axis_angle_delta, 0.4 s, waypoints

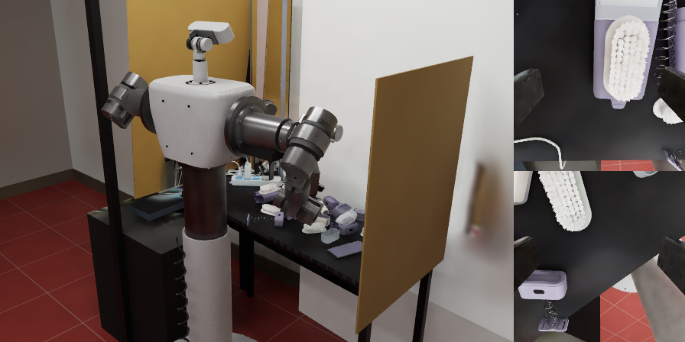R 412 -120 115, -5 6 -100, -79 -61 0, 90. L 593 242 113, 1 1 -100, -16 -99 -1, 90. Camera -1029 -1089 894, 72 61 -34, 65 -76 0

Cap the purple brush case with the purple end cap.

right position: 0.7 10.8 -1.2; rotation: 0.47 0.35 -0.81 3.1; gripper: 8.9
left position: 1.4 -3.2 -0.8; rotation: 0.16 0.17 -0.97 1.3; gripper: 8.8
